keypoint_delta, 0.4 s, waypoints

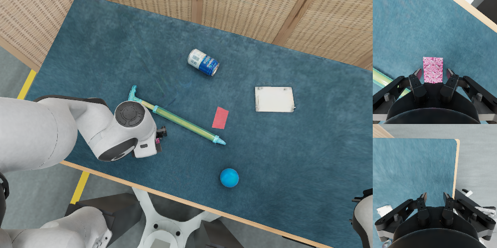R 472 703 -80, 0 100 -1, -29 -1 -96, 48. L -138 884 158, 0 100 0, -98 0 -21, 69. Camera 905, 0 97 23, 100 0 0

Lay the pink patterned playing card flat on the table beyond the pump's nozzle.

R500500500501500505499500496 L503509505496500499505500502
